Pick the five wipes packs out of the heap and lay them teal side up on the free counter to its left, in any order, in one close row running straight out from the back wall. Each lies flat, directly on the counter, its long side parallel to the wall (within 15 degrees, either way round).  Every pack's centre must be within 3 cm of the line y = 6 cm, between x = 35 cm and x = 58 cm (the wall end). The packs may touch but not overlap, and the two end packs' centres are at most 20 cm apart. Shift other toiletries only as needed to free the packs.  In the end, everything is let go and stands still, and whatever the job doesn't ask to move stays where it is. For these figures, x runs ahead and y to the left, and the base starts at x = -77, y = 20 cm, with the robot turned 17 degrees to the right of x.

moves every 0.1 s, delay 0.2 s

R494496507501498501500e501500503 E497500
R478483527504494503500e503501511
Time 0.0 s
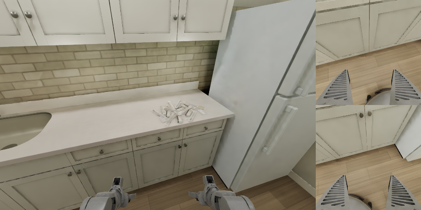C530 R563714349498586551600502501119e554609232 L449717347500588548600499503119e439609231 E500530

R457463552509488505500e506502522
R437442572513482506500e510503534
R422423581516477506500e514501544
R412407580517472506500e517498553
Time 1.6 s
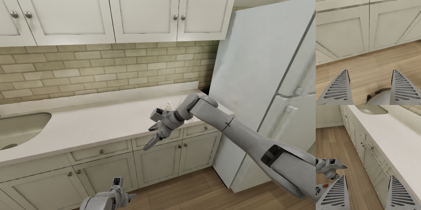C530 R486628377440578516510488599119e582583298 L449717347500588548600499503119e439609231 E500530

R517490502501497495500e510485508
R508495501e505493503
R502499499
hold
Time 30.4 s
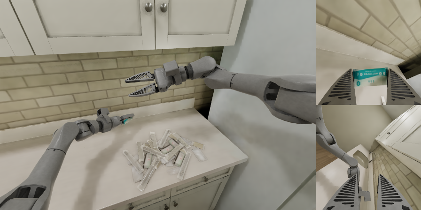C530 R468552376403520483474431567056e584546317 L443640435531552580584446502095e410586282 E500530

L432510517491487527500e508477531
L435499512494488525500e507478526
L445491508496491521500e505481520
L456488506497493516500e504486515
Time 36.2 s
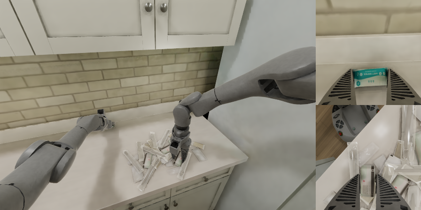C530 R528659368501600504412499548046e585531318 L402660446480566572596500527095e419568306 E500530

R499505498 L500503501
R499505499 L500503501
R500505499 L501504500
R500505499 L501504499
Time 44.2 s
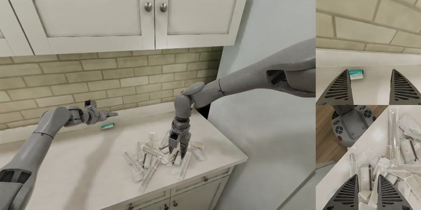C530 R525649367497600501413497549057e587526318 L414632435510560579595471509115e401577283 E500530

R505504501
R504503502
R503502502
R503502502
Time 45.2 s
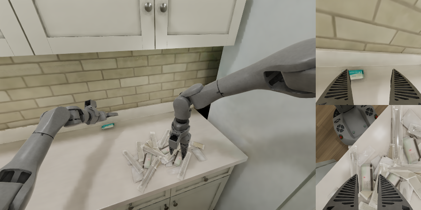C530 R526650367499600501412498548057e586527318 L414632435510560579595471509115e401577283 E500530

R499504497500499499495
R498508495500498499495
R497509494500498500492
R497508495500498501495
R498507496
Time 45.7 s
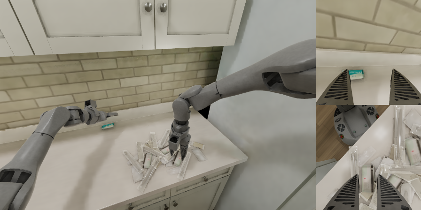C530 R525653366500600501412499547050e585527318 L414632435510560579595471509115e401577283 E500530

R498506496500499500500
R499506497
R499506499
R499506499
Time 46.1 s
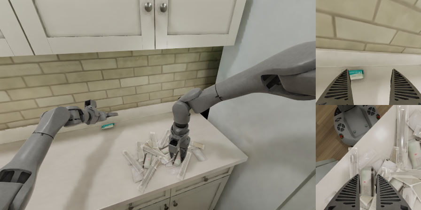C530 R525655365500600501411499545047e585528318 L414632435510560579595471509115e401577283 E500530

R499506500
R500505501
R500504501
R499504501
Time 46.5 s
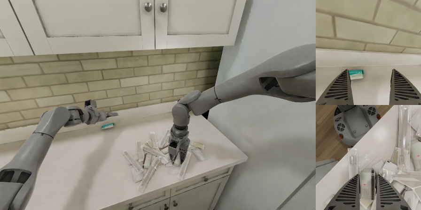C530 R525657365500600501411499545047e585530318 L414632435510560579595471509115e401577283 E500530

R499504501
R500503501
R500503500
R499503500
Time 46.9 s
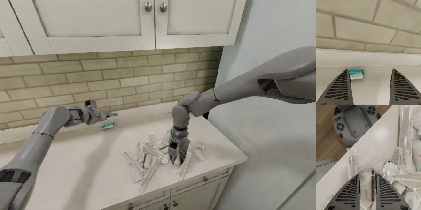C530 R525659365500600501411499545047e584530318 L414632435510560579595471509115e401577283 E500530

R499503500
R500503501
R500503501
R499503501
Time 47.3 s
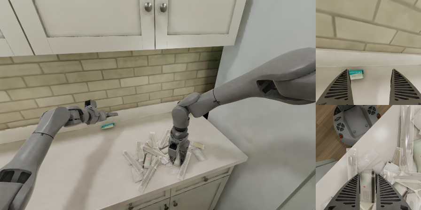C530 R525660365500600501411499545047e584531318 L414632435510560579595471509115e401577283 E500530

R499504501
R499504501
R500503500
R500503499
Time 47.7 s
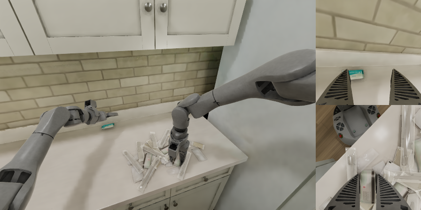C530 R525661365500600501411499545047e584532318 L414632434510560579595471509115e401577283 E500530

R500502499
R500502499
R500502499
R500502499
R500502499
R500502499
R500502499
R500502499500499500495
R500502499500499500495
R501502499499500500490
R501502498499500500490
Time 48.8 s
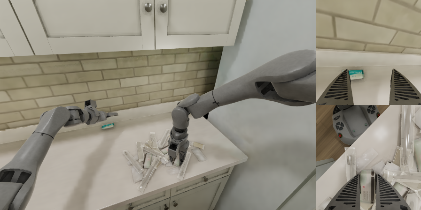C530 R524661366499600502411498545043e584532319 L414632435510560579595471509115e401577283 E500530

R501502497499500500490
R501502497499500500490
R501502497499500500495
R500502497499500500495
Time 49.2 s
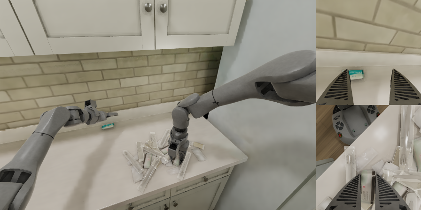C530 R524661366499600502411498545040e584532319 L414632435510560579595471509115e401577283 E500530

R500502497499500500495
R501502497499500500505
R501502497
R500502496
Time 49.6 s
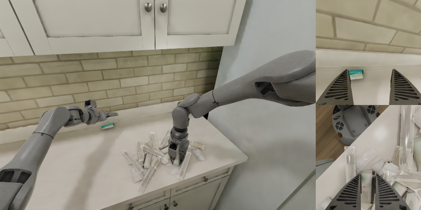C530 R524661366499600502411498545040e584532318 L414632435510560579595471509115e401577283 E500530

R500502497
R501502497
R501502497
R500502497
R501482497 L500488501
R501461497 L500475501
R494451501499502505500 L506468496502503495500
R489452504497503510500 L512468490504505491500
R485454504495503515500 L518474480505506487500
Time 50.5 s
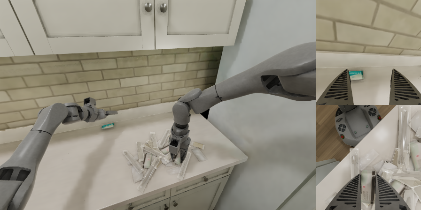C530 R524650365497600500411497545040e587527317 L416624434513559580594468508115e400577282 E500530

R481454505494504518500 L526477472506508485500
R480454505494505518500 L529480468505508485500
R480455505494505518500 L529481467505508485500
R479455505493504518500 L530480468505508485500
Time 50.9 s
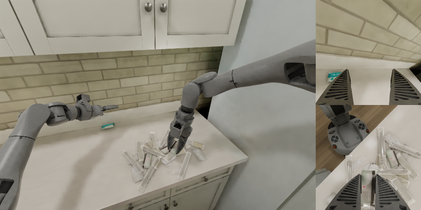C530 R517632365475596493416482551040e595524314 L424611425532547582586449495115e397579273 E500530

R480457504493504518500 L530481468505508484500
R480458503493504518500 L530479469505508484500e496507474
R480458503493504518500 L529479469505508484500e497506475
R480458503493504518500 L525477470506507485500
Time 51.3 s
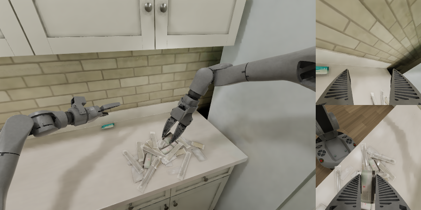C530 R508614367451586486426467558040e599527312 L437601412551530580570432481115e396584262 E500530

R480458503493504518500 L527477470506507485500
R480458503494504518500 L529476470506508484500
R480459503494504518500e503507498 L528475470506508483500
R481458503493504518500 L527474471506507483500
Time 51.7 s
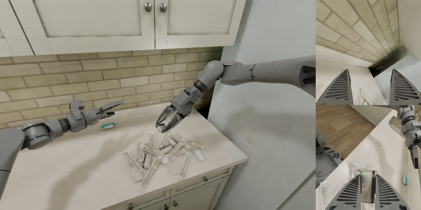C530 R499596369430569483439455565040e600531311 L448590400564511576551420468115e397588254 E500530

R481457503493504518500 L527474471506507484500
R480457503493504518500 L527474470506507484500
R481458503493504518500 L527473471506507483500
R480458503494504518500 L527473471506507483500
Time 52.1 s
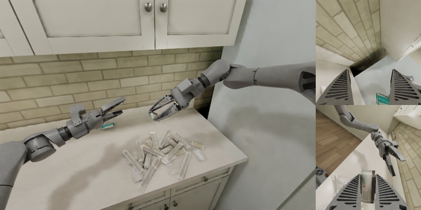C530 R491579370414547481456448573040e601535311 L460579388572489568528414457115e401593248 E500530

R480458503493504518500 L527473471506508483500
R480460501494504517500 L524473477506507485500
R481464500494504515500 L522472484505506486500
R484473498497502509500 L518475494503503492500
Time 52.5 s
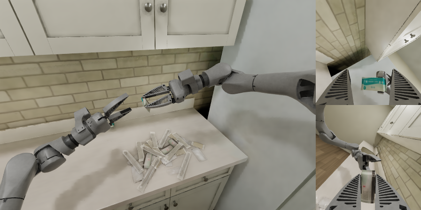C530 R483562371404523484473446580040e601539310 L471568377574467559503415448115e407597245 E500530

R486482498499500503500 L514479501501501497500
R488486499 L511483503
R490486500 L509487502
R494489500 L505492501
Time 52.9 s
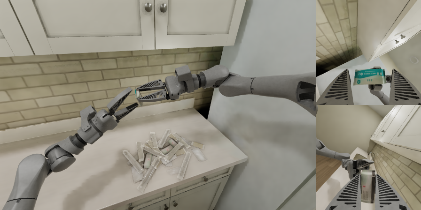C530 R478556370403516484478447582040e601540310 L477560375573461556495416447115e411600246 E500530

R497492501 L502495501
R499494501 L500497501
R499494501 L500498501
R499494502 L500498500
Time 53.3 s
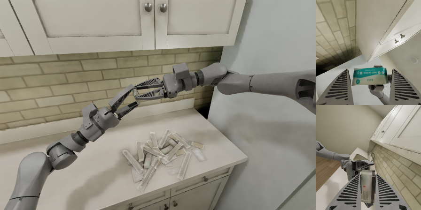C530 R477554370403516484478447582040e601539311 L478559375573461556495416446115e411600246 E500530

R499494502 L500498500
R500496501
R500498501
hold
hold
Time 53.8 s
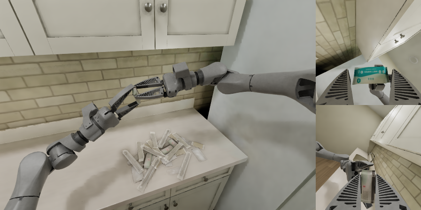C530 R476553370402516484478447582040e600538311 L478558375573461556495416446115e411600246 E500530

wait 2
L500500500500500500495
L500500500500500500495
L500500500500500500490
L500500500500500500490
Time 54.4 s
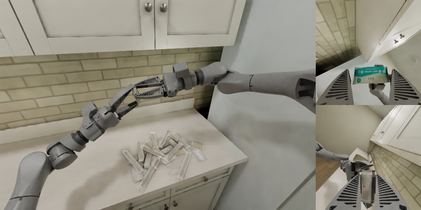C530 R476553370402515484478447582039e600538311 L478558375573460556495416446110e411600246 E500530

L500500500500500500490
L500500500500500500490
L500500500500500500490
L500500501500500500490
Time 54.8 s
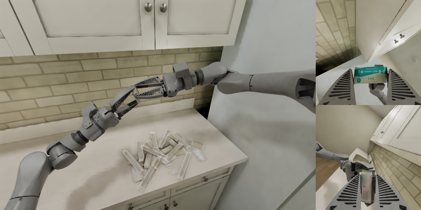C530 R476553370402515484479447582039e600538311 L478558375573460556495416446093e411600246 E500530

L500501501500499501490
L500502501500499501490
L500502500500500500495
L500502500500500500495
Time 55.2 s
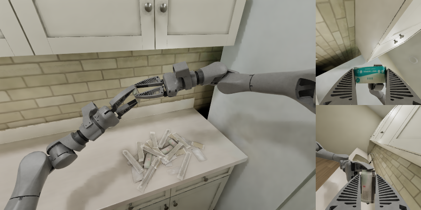C530 R476553371402515485479447582039e600538311 L478557375573460556495416446087e411600246 E500530

L500502500500500500495
L500502500500500500505
hold
hold
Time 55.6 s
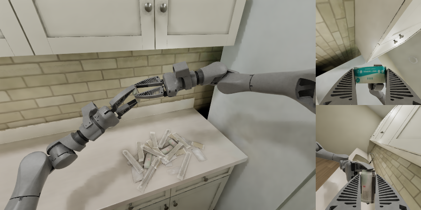C530 R476553371402515485479447582039e600538311 L478557375573460555495416445087e411600246 E500530

hold
R500500500500500500519
R500500500500500500519
R500500500500500500512
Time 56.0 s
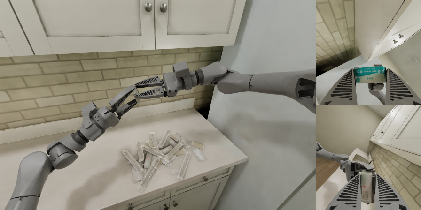C530 R476553371402515485479447582045e600538311 L478558375573460556495416446087e412600246 E500530

hold
hold
hold
hold
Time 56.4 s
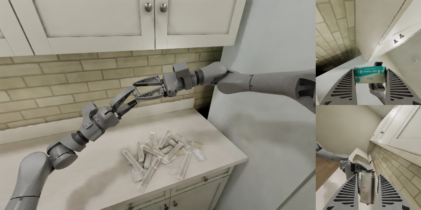C530 R476553371402515485479447582057e601538311 L478558376573460556495416446087e411600246 E500530

R501499500 L500498500
R502498500 L499497500
R509490501 L493491499
R516482503 L488485498
R520476506 L486481497
R522475506 L487480496
R514484505 L493487498
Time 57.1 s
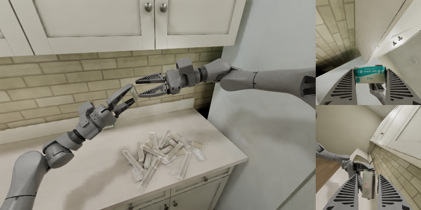C530 R481548371403515484478447582057e602537310 L474554375572460556495416446087e410599246 E500530

R506493504 L498494499
R502498502 L500497499
R501498501 L500497499
L500497499
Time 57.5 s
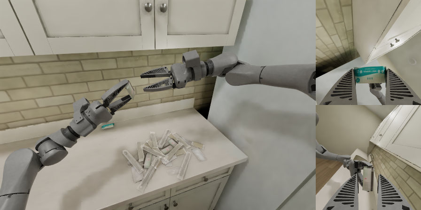C530 R485544372402515484478447582057e603535309 L472552375573460556495416446087e408598247 E500530

L500497499
L500498499
L500499500
hold
hold
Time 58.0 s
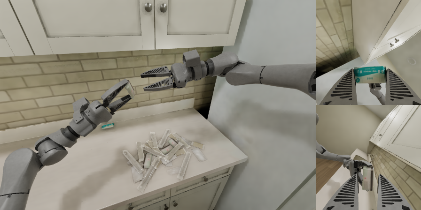C530 R485543372402515484479447582057e604535309 L472551375573460556495416446087e408598247 E500530

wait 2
L502507506498499502500e499499502
L507527521495497508500e500499509
L513555542490495515500e500498519
L513583559485492522500e501497528
L505603568483489528500e501495533
L490614570482486533500e502492538
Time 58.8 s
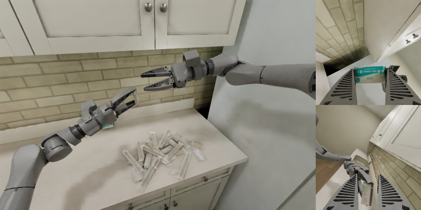C530 R485543372402515484479447582057e604535309 L477573389575484564516411458087e409597254 E500530

L469619568481484538500e502489541
L445612560482483541500e503486543
L423596552485482542500e503483543
L406573542487482542490e503481540
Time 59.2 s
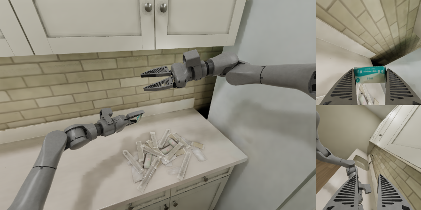C530 R485543372402515484479447582057e604535309 L467625415553540575568427491080e410594268 E500530

L397546532490482541495e503481537
L399519524493483537495e503481531
L411499517496485531500e502484525
L430489511498488524500e502487518
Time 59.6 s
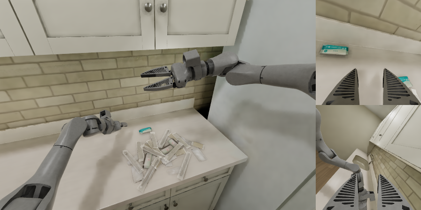C530 R485543372402515484479447582057e604535309 L427649427501569573595478520072e411587282 E500530

L457489506499493514500e501492511
L482494503500497505500e500497504
L495498501
L498500500
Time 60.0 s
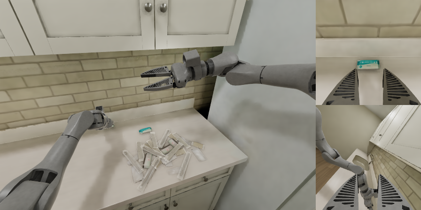C530 R485543372402515484479447582057e604535309 L408645430478568570595499531071e412583288 E500530

hold
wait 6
L504501501e503502501
L515505504500499500500e512505505
L533508507500498499500e525508511
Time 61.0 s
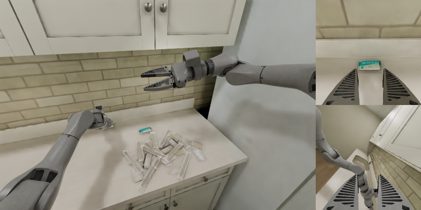C530 R485543372402515484479447582057e604535309 L408646430477568570595500531071e414584289 E500530

L553509509499497498500e538510516
L569508510498497497500e548509519
L583504509498498497500e556506520
L592498506499499497500e560502517
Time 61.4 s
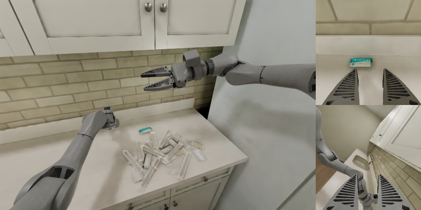C530 R485543372402515484479447582057e604535309 L424649433473569567593501536071e426586293 E500530

L596491503499500497500e560498514
L591486499e556493512
L581482497499502499500e549490509
L564484496e539490506
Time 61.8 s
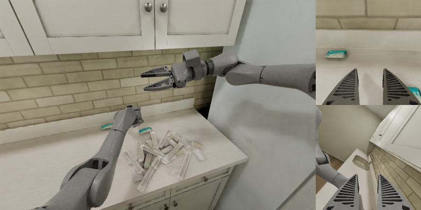C530 R485543372402515484479447582057e604535309 L458647433473570566593500537071e447586299 E500530

L542488497e525492504
L518495499e510496502
L504499500
hold
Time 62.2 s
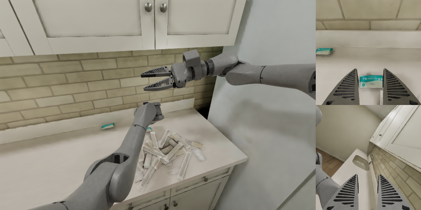C530 R485543372402515484479447582057e604535309 L475642432475571566593500536071e459584301 E500530

hold
hold
L500506501499500499540
L500512501498500499540
L501515501497501499530
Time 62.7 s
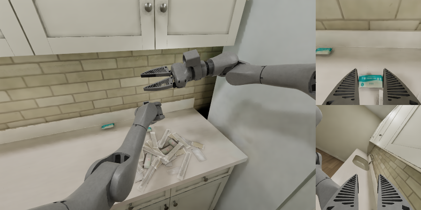C530 R485543372402515484479447582057e604535309 L475643432474571565593501536087e459583301 E500530

L500514502497501499512
L500510502498501499506
L501510502499501498500
L502512501498501498500
